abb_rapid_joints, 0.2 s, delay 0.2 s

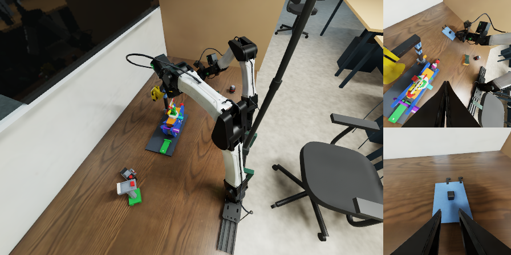R joints -42 117 57 20 -35 -23, 421 -499 54, 85 0 -53, -2 -100 -3, 31. L joints -30 111 118 -64 34 9, 358 -66 288, 11 -71 -70, -78 -50 38, 0. Camera 117 508 782, 19 -59 -79, -95 -31 0
T_ROB_R: MoveAbsJ [-42.2,116.7,57.3,20.1,-34.7,-23.1], vmax, fine, tool0;
T_ROB_R: g_MoveTo 31.2;
T_ROB_L: MoveAbsJ [-30.1,110.7,117.7,-63.8,34.5,8.6], vmax, fine, tool0;
T_ROB_L: g_MoveTo 0.0;

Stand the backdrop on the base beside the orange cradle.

T_ROB_R: MoveAbsJ [-41.9,121.5,61.2,22.2,-36.3,-24.8], vmax, fine, tool0;
T_ROB_R: g_MoveTo 32.0;
